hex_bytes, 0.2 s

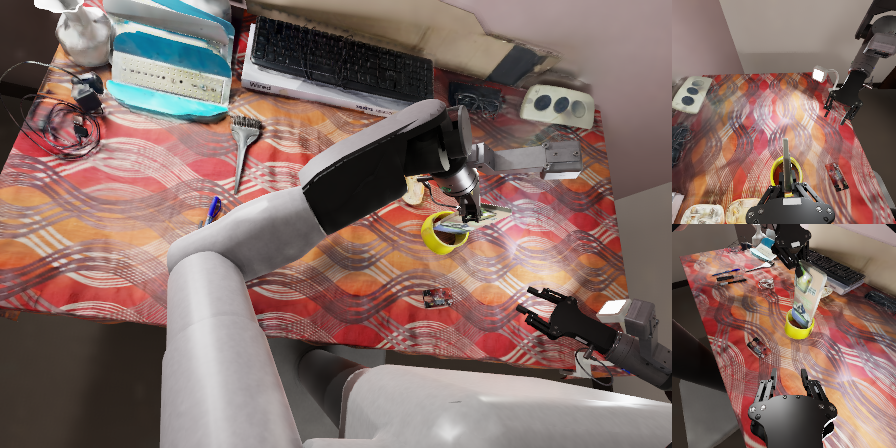R 534 580 41, -61 58 54, 66 0 75, 39. L 393 517 204, 71 70 -5, -9 2 -100, 9. Camera 695, 22 93 28, 97 -23 0

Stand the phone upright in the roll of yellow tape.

8008008008008008006FC7998038597FB7FD7FCFFF
